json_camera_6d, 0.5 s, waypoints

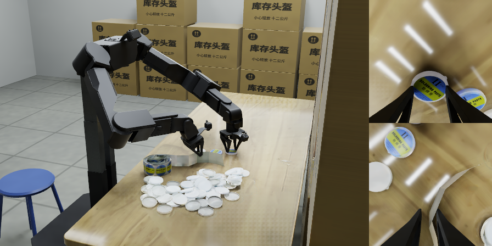R 63 130 1816, 37 79 49, 45 30 -84, 21. L 217 120 1924, 0 94 34, -87 17 -47, 45. Camera 792, 0 -94 -34
{"right": {"position": [0.063, 0.130, 1.816], "rotation": [0.808, -0.536, 0.243, 0.454, 0.305, -0.837], "gripper": 0.021}, "left": {"position": [0.217, 0.120, 1.924], "rotation": [0.499, 0.295, -0.815, -0.867, 0.172, -0.469], "gripper": 0.045}}

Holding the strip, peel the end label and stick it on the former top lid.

{"right": {"position": [0.063, 0.130, 1.815], "rotation": [0.807, -0.541, 0.237, 0.453, 0.309, -0.836], "gripper": 0.000}, "left": {"position": [0.217, 0.120, 1.924], "rotation": [0.507, 0.294, -0.810, -0.862, 0.166, -0.479], "gripper": 0.061}}
